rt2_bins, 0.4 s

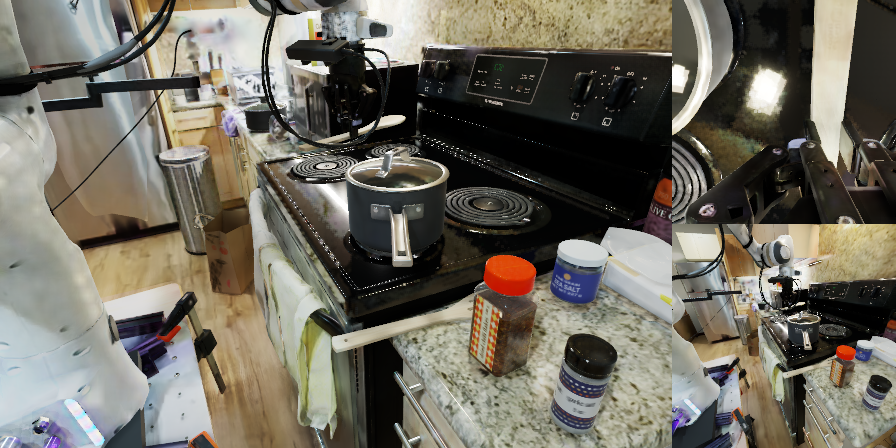R 531 249 169, 1 2 -100, -29 96 2, 21. Camera 157 -478 362, 37 82 -45, 90 -44 -6

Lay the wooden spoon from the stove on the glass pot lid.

0 105 52 154 128 128 148 255
